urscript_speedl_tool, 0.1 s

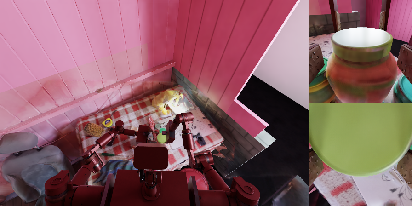R 95 1083 526, -21 98 2, 6 0 100, 72. L 11 1089 536, 99 12 -12, -12 1 -99, 74. Camera 1224, 0 78 63, 100 0 0

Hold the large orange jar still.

speedl(in_tool([-0.002, 0.005, 0.009, 0.00, 0.00, 0.00]), a=5) # right
rq_move(26) # right
speedl(in_tool([0.004, 0.003, 0.028, -0.01, 0.02, -0.01]), a=5) # left
rq_move(0) # left
